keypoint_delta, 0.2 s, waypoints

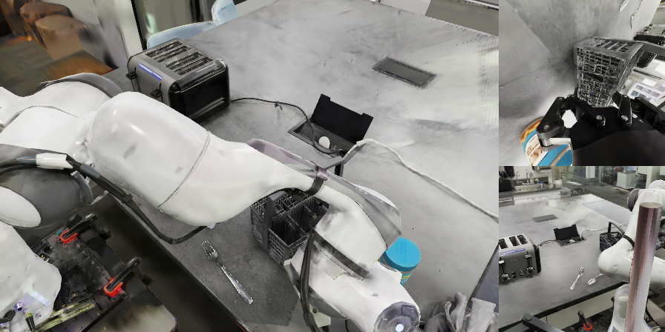R 160 681 428, -9 63 77, -40 -73 56, 76. Camera 765, 0 72 70, 100 0 0

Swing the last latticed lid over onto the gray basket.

R492497498518515475500513500
